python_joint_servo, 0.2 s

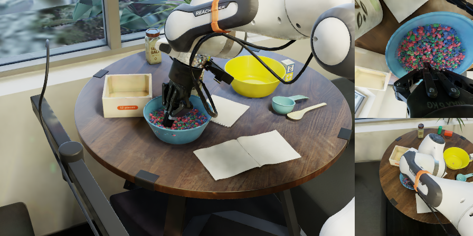R joints -17 18 31 -106 13 124 -93, 602 196 44, -4 34 -94, -99 -12 0, 5. Camera -415 506 759, 79 -26 -55, -31 -95 0
arm.servo_j([-0.288, 0.307, 0.535, -1.856, 0.233, 2.160, -1.616])
arm.gripper.move(0.005)

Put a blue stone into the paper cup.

arm.servo_j([-0.287, 0.284, 0.530, -1.830, 0.240, 2.120, -1.586])
arm.gripper.move(0.000)
